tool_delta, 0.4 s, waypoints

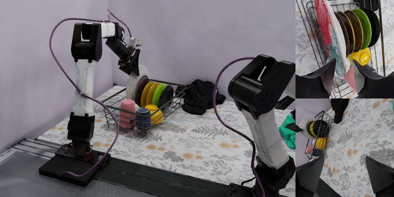R 455 399 827, -15 26 96, 66 75 -10, 90. L -59 381 1237, 63 74 23, 67 -37 -64, 37. Camera 579, 0 38 92, 100 0 0

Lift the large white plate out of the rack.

R500500500 L502498498503502499499
